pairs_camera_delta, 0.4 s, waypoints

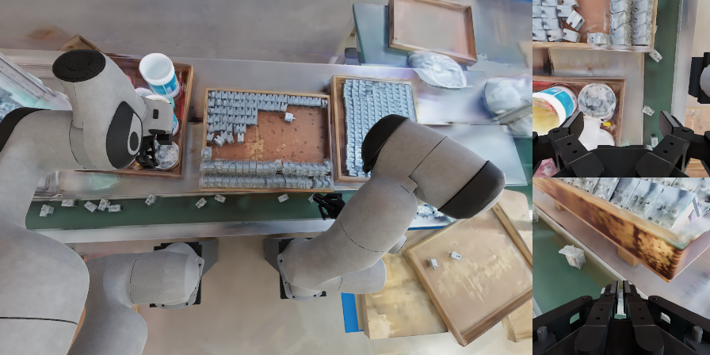R 209 84 966, -71 -44 56, 64 -73 25, 6. L -302 -83 657, -10 25 96, 4 97 -24, 85. Camera 960, 10 -24 -96

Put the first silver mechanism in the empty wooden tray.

R: position x=+122 y=+76 z=-71 rotation rx=+7.4 ry=-1.1 rz=-21.5 grip=-6
